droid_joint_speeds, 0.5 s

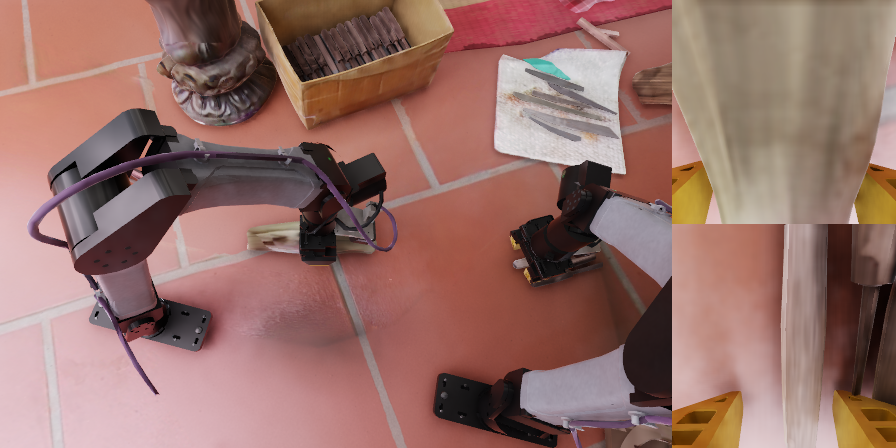R joints -6 100 52 -42 3 56, 275 -335 14, 1 -6 -100, -88 -47 2, 43. L joints -48 110 67 -48 0 27, 217 57 21, -1 1 -100, -97 -25 0, 66. Camera -5 -6 709, 35 5 -94, 24 -97 3

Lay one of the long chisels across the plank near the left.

[0.00, 0.00, 0.00, 0.00, 0.00, 0.00, 0.55, -0.01, 0.00, 0.00, 0.00, -0.01, 0.00, 0.73]
